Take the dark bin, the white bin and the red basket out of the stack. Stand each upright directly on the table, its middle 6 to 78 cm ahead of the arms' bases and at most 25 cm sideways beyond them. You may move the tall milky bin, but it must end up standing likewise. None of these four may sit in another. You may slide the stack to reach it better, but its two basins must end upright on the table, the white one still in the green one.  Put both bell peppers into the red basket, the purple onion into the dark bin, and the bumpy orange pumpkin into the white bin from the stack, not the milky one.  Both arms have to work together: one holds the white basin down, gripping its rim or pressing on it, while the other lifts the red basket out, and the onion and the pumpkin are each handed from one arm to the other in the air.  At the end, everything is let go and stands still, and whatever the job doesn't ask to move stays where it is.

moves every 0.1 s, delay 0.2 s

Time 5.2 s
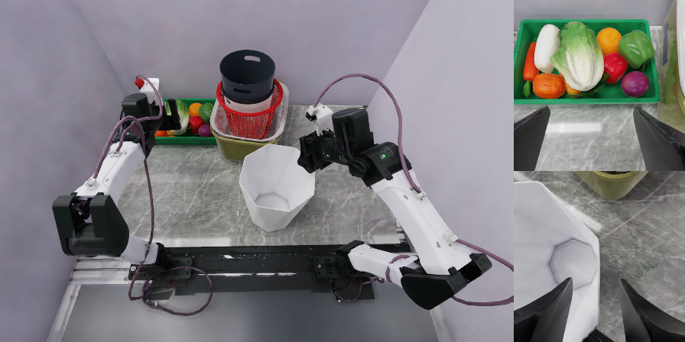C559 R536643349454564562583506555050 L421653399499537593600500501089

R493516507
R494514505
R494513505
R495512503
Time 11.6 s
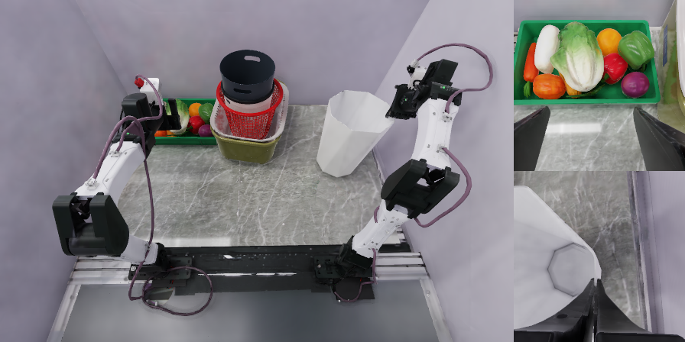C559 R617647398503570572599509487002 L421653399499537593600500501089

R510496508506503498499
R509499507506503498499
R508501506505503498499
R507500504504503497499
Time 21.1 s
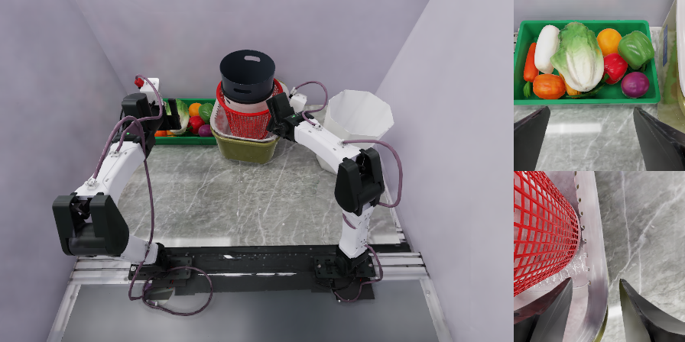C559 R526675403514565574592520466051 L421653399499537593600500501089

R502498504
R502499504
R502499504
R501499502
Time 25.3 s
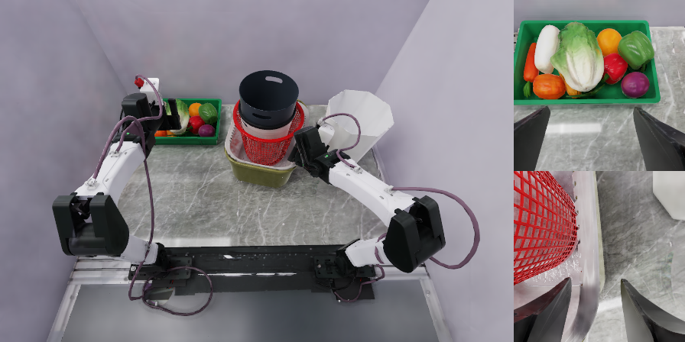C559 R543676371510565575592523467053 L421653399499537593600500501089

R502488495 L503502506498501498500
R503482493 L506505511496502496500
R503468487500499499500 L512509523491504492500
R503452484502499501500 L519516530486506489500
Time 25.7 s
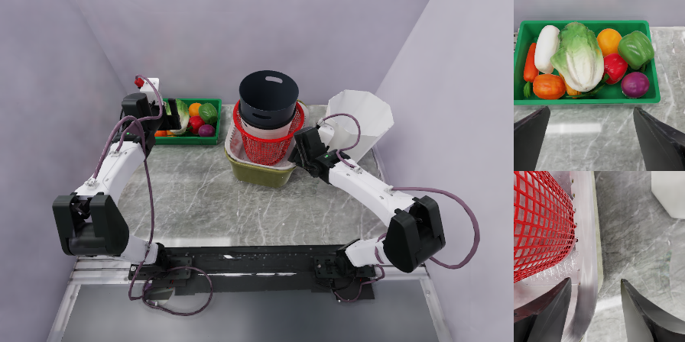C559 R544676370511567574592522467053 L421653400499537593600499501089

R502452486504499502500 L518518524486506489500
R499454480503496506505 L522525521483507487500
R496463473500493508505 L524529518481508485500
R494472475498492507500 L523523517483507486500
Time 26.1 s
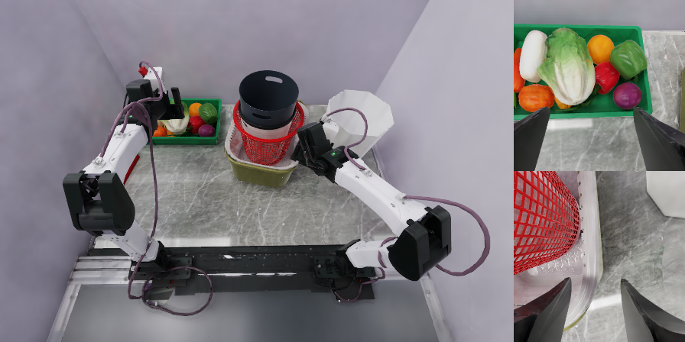C559 R544667367510566575592523468054 L424654410505543590600493498089

R487469471499488512506 L524530516481507485500
R481468468499485515506 L526536512478507484500
R482474472499486514500 L523529508481506486500
R477470472499484515506 L524533506480506485500
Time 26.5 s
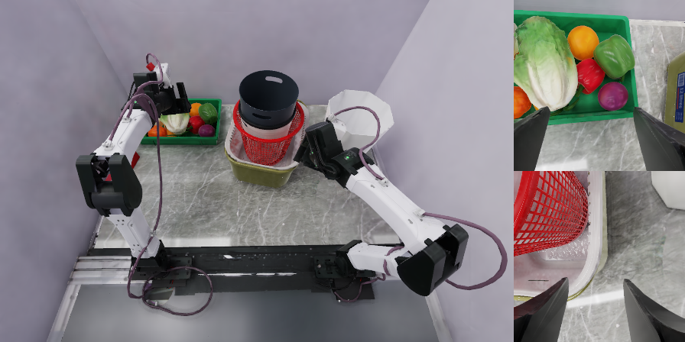C559 R543659359498567574592530475062 L430661420516555582598479494089

R472468473499482516506 L526537503478505484500
R475472478499484513500 L523528502482505486500
R471465479500482515506 L522528499482504486500
R467461479500481516505 L522529493481504487500
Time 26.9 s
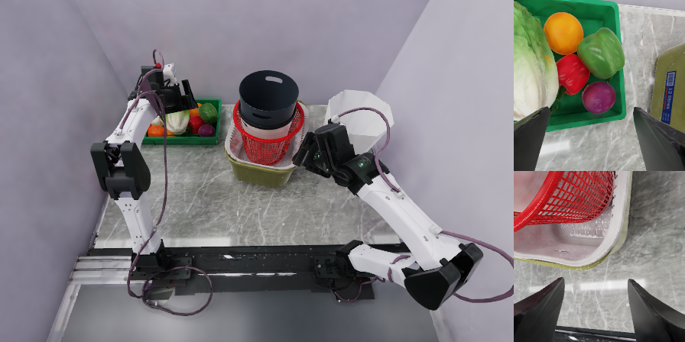C559 R538654352480566572590542486068 L434668426526563573594467495089

R470464482500483514500 L519520494485503489500
R466461484501482514506 L516515493488503491500
R463462486500481514506 L513513488490503493500
R464464488500482513505 L512508489492503494500
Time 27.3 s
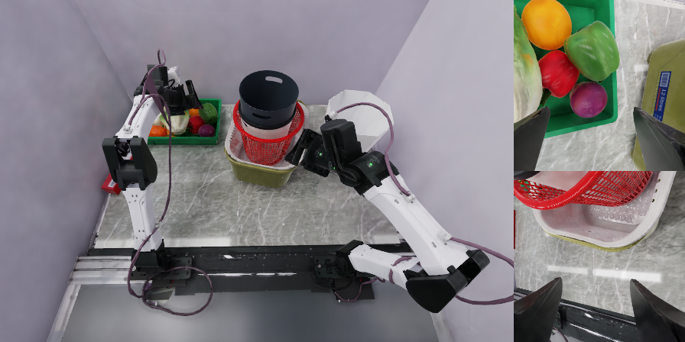C559 R531647349465564569586551497073 L437674427532568566591460497089

R461464491500481514506 L510505492494502496500
R459464492499481514506 L509504493495502496500
R460463493500482514500 L508505493495502497500
R458460494501481515506 L508506493495502497500
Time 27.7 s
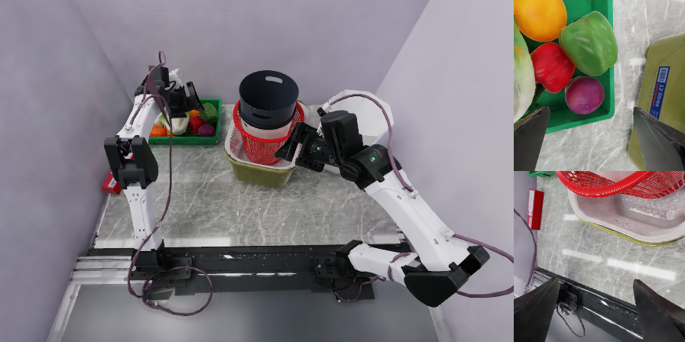C559 R522639347449559562579560508081 L438675426534569563590457498089

R457459494501480515506 L508506493495502497500
R459459496502481515500 L507505494496502497500
R456457496503480516500 L506504495497501498500
R456457494503478517500 L504501497
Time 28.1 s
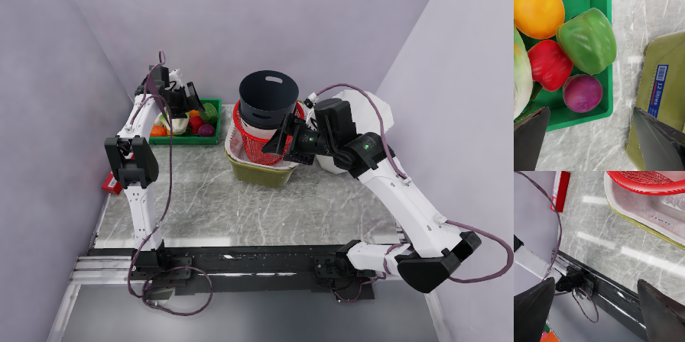C559 R512632347434555552571568518088 L439676426536570561590456499089

R461459494503480516500 L503500499
R463459493503480516500 L502500500
R466462492503481515500
R468463490503481514500
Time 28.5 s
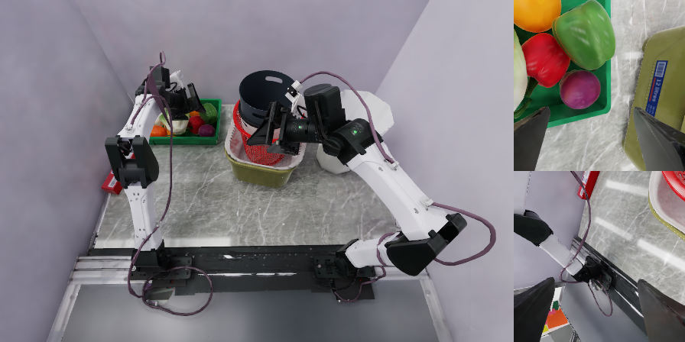C559 R501625348422547540560575529088 L440677425537571560589454499089

R474467491503484512500
R478470490503486511500
R482472491503487510500
R483473491503488510500
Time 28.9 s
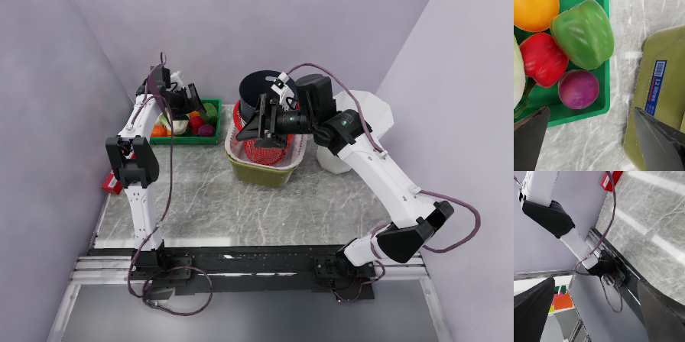C559 R493620348413540528548580536088 L440677425537571559589454499089

R484474492503489509500
R485477492502490509500
R487477491502490508500
R488477492503490508500
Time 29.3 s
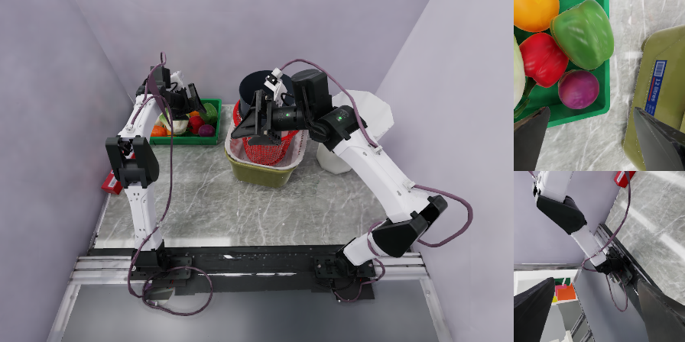C559 R490617347409536522542581540088 L440677425537571559589454499089

R488477492503491508500
R490479492503492507500
R492481492502493506500
R494482493502495506500
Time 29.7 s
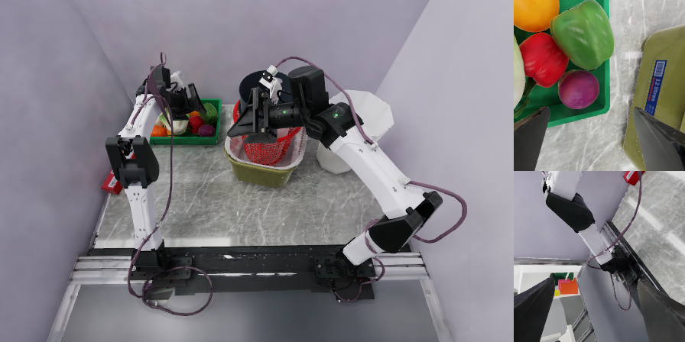C559 R488615346407533518538583542088 L440677425537571559589454499089

R495483494502496505500
R496485494502496505500
R496485494502496504500
R497486495502496504500
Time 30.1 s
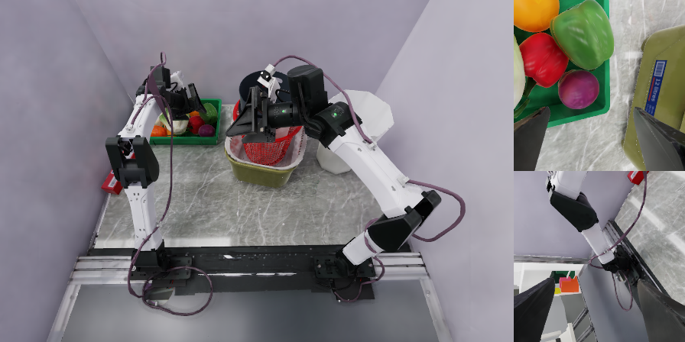C559 R487614346407532517536583543088 L440677425537571559589454499089

R497489497502497503500
R498496498
hold
R500503501
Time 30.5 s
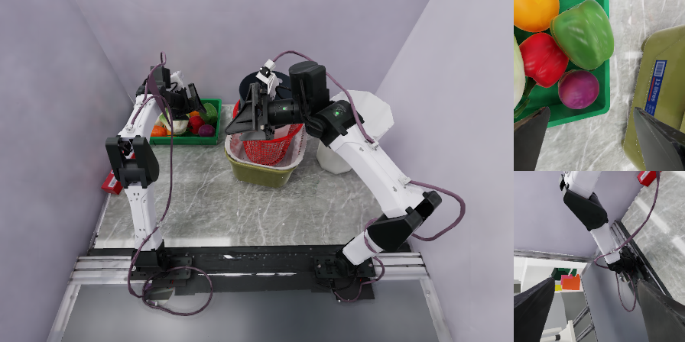C559 R486610345405528514531583546088 L440677425537571560589454499089

R500503502
R500502502
R501502501
hold
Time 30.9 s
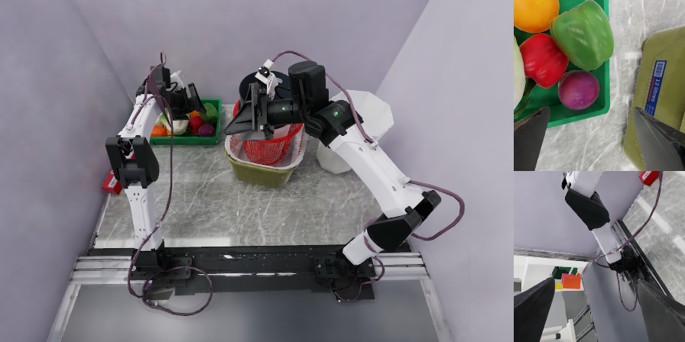C559 R486610345405528514531583546088 L440677425537571560589454499089

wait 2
L500507499498500500500
L500513500495499501500
L501528500491499501500
L501542500487498501500
L502537497487498501500
L505535495489498501500
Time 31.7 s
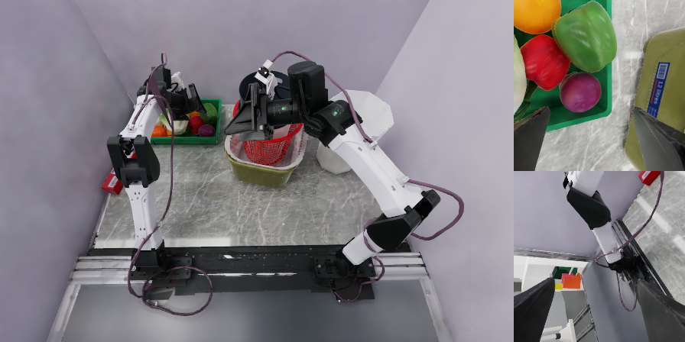C559 R486611345405528514531583546088 L440682426537573558589455501089

L508526495492498501500
L509518497495499500500
L510521498496499500500
L508525498496499500500
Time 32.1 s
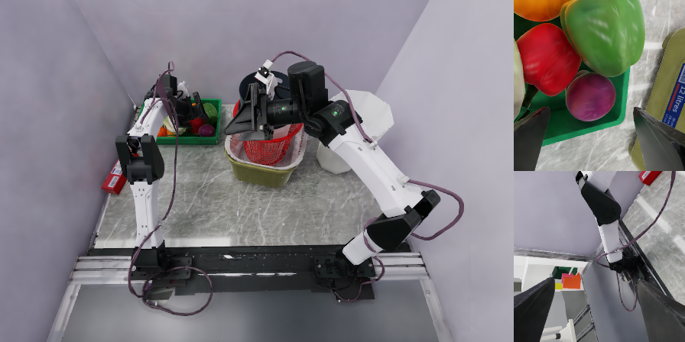C559 R486611345405528514531583546088 L442690426536578552589456505089

L507526498496499500500
L507525498497499500500
L506521499
L506520498
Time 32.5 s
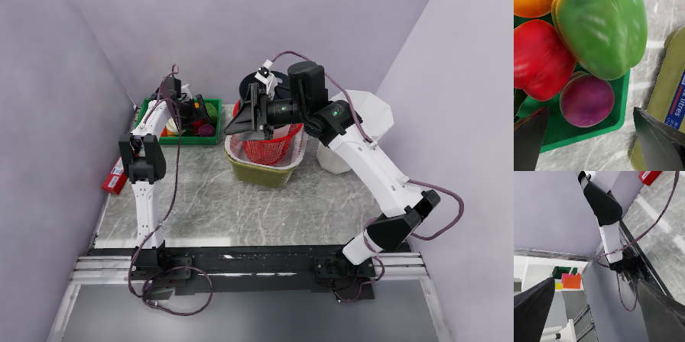C559 R486611345405528514531583546088 L444694426536578551589455506089

L505517499
L505517499
L504516499
L503514498
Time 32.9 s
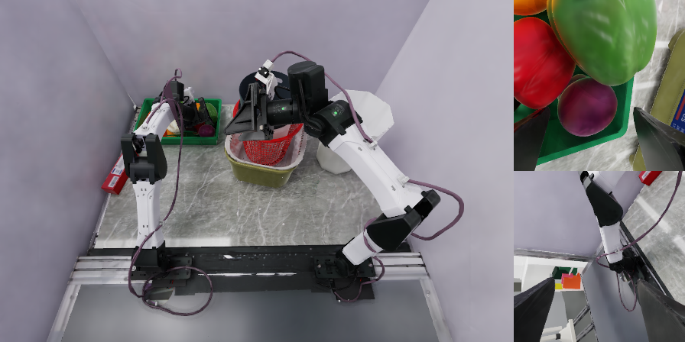C559 R486611345405528514531583546088 L445697426536578551589455506089

L503513498497499501500
L502513497497499501500
L502512497497500501500
L502511497
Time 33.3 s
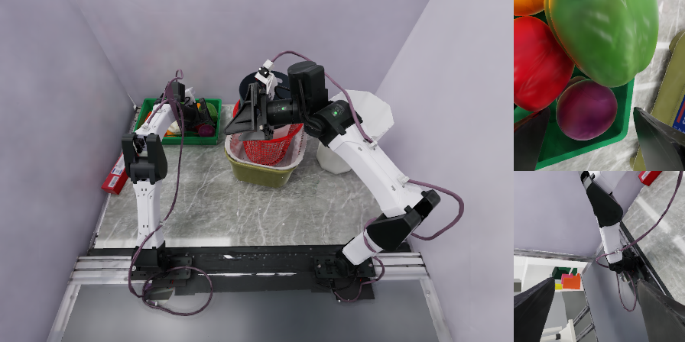C559 R486611345405528514531583546088 L446698426535578552589455506089

L501511497
L501510497
L501507498
L500503498
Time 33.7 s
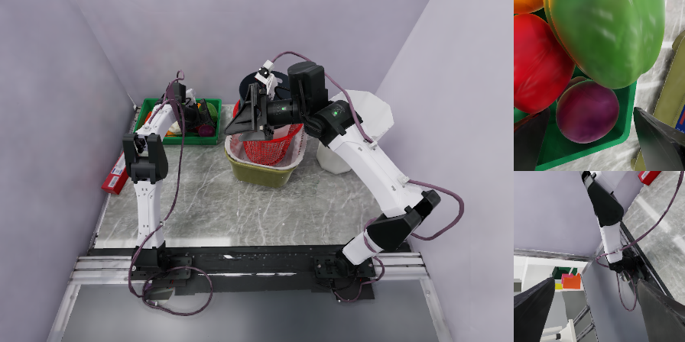C559 R486611345405528514531583545088 L446700426535579551589456506089

hold
hold
hold
L500500499499500500460
L500500499499500500460
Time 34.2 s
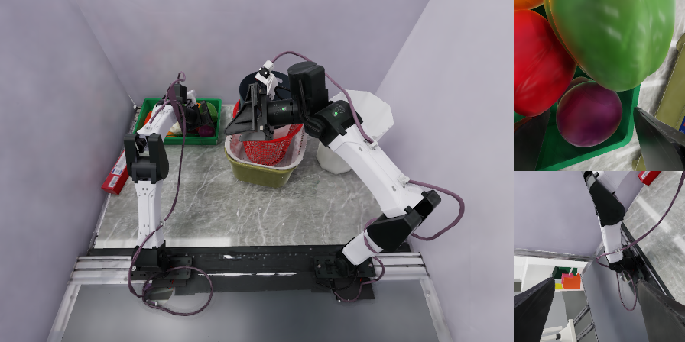C559 R486611345405528514531583545088 L446701425535579550590456507089

L500500499499500500460
L500499499499500500460
L500499499500500500460
L500499499500500500460
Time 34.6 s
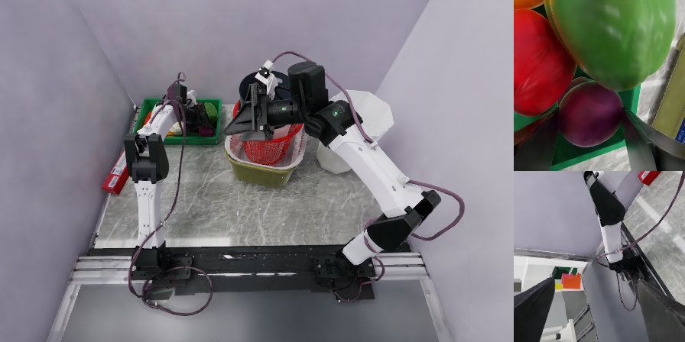C559 R486611345405528514531583545088 L446701425535579550590456507064

L500494499
L500489499
L500474499
L500459499
L501440501503500499490
L502432500505500499490
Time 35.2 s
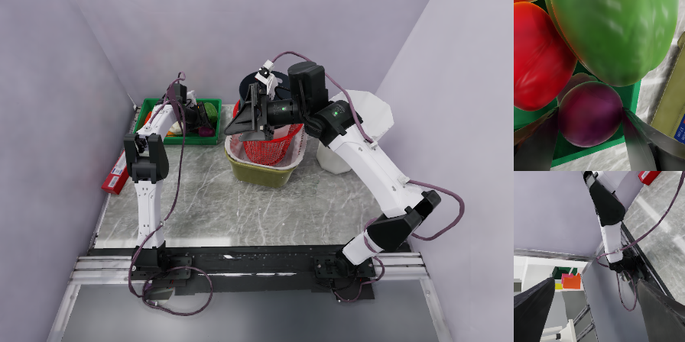C559 R486611345405528514531583545088 L446698425535580548590457508064

L508431492507503499490
L514430485510505500490
L522426477514509500490
L519430481515508500490
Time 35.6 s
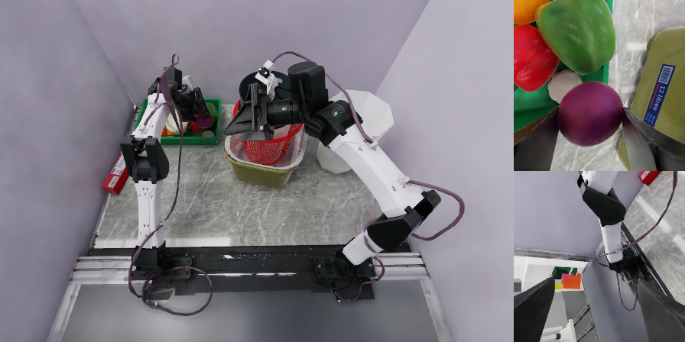C559 R486611345405528514531583545088 L447683425535578552590456505064

L522417480521510500490
L523413480526512500490
L526415473527514500490
L521430481524511499490
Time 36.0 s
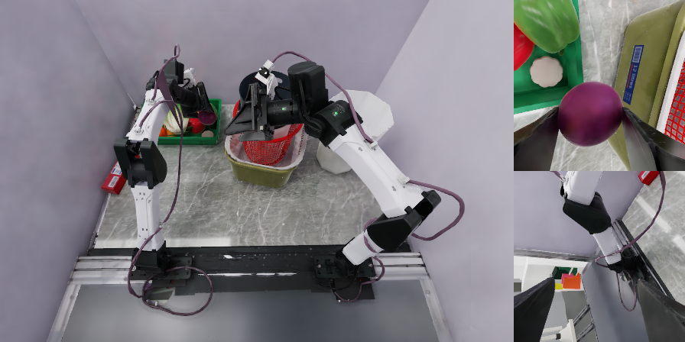C559 R486611345405528514531583545088 L453668418538574556590457495064

L522426479527512499490
L522426475528513499490
L523426463529514499490
L519434473526512499490
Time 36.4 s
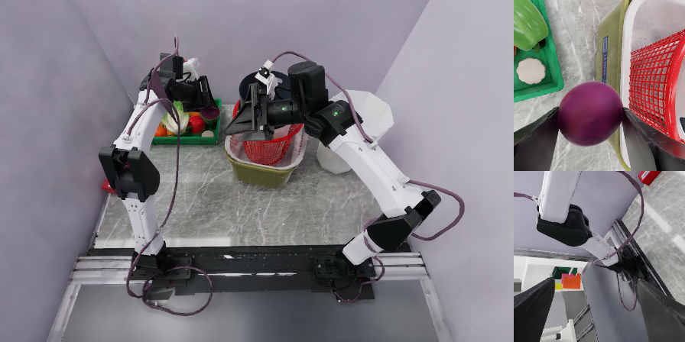C559 R486611345405528514531583545088 L459653409543565562589460480064

L520429469529513498490
L518430464531513498490
L519435452531514499490
L518436450531514499490
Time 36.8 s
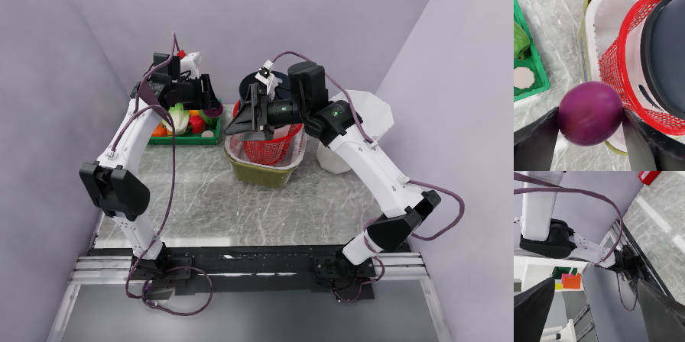C559 R486611345405528514531583545088 L464641400549555567587464466064

L516434455532513498490
L512441460531512497490
L508458474524509498490
L508465472522509498490
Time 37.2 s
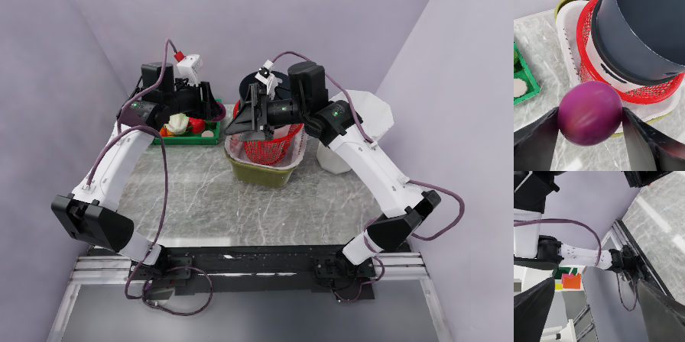C559 R486611345405528514531583545088 L468628384557541571582473449064

L508466469523509498490
L508466460524510498490
L506464467522508498490
L505460466525508497490
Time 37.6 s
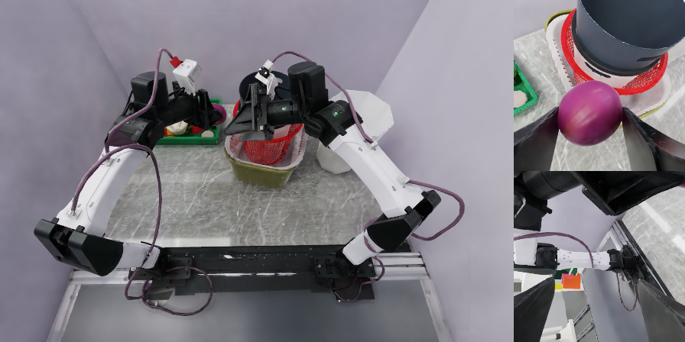C559 R486611345405528514531583545088 L470624373563531571578481440064

L504465465525508497490
L504474460524509498490
L504474469521507498490
L503471473521507497490
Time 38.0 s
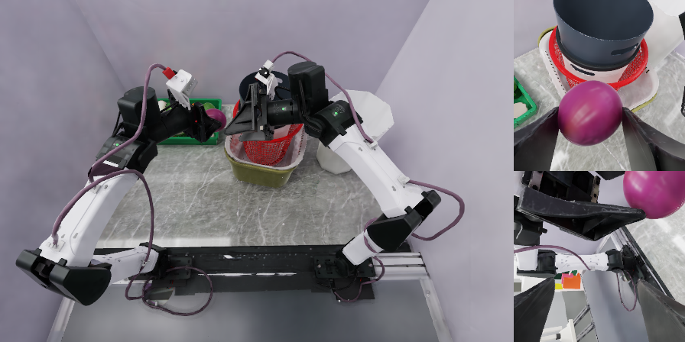C559 R486611345405528514531583545088 L470620362568520571573489433064

L503475477520506497490
L502482478518506498490
L502482478517505498490
L501479480517505497490
